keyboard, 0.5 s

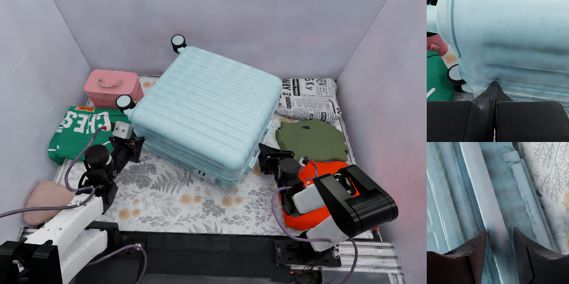R 189 767 428, -9 32 94, -3 95 -32, 35. L -233 696 425, 35 17 92, 94 -2 -35, 0. Camera 847, 1 86 51, 100 -1 0

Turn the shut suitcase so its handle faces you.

R> a29 r7 s28 i3 e6 l4 x35 L> a12 f7 w52 k1 e9
